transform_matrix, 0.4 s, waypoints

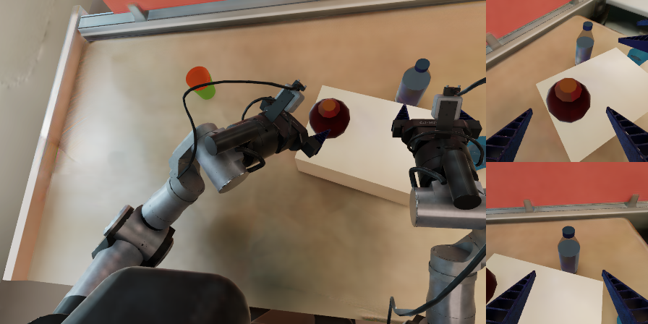R 520 -373 246, 90 -3 -43, -4 -100 -1, 92. L 500 -124 259, 56 -60 -57, -73 -69 0, 103. Camera 159 -167 993, 29 25 -92, 7 -97 -24
right matrix: 0.425 -0.038 0.904 0.520 -0.021 -0.999 -0.033 -0.373 0.905 -0.005 -0.426 0.246; gripper: 0.092
left matrix: 0.394 -0.728 0.562 0.500 -0.413 -0.686 -0.599 -0.124 0.821 0.004 -0.571 0.259; gripper: 0.103

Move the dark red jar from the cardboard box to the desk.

right matrix: 0.425 -0.037 0.905 0.520 -0.022 -0.999 -0.031 -0.373 0.905 -0.006 -0.425 0.246; gripper: 0.093
left matrix: 0.391 -0.744 0.542 0.518 -0.423 -0.669 -0.612 -0.158 0.818 0.010 -0.576 0.231
